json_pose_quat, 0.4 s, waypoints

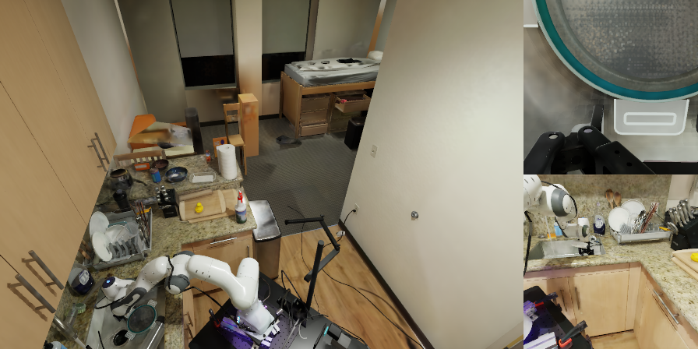R 619 411 7, -1 0 -100, -31 95 0, 77. Camera -483 492 1614, 50 -63 -59, -79 -62 0
{"arm": {"position": [0.619, 0.411, 0.007], "rotation": [0.007, 0.154, -0.988, 0.001], "gripper": 0.077}}

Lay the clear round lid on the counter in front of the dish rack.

{"arm": {"position": [0.621, 0.411, 0.009], "rotation": [0.004, 0.159, -0.987, -0.001], "gripper": 0.076}}
